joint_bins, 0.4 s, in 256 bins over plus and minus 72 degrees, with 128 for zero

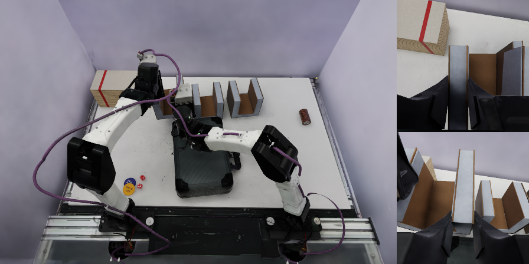R joints 57 118 85 27 49 4, 410 101 218, 99 14 -8, 15 -99 2, 27. L joints -18 92 79 -20 -20 -15, 457 210 237, 86 8 -51, 12 -99 5, 28. Camera -203 21 949, 54 2 -84, 0 -100 -2

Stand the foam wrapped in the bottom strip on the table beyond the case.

124 145 143 118 124 138 57 135 144 130 133 133 127 50
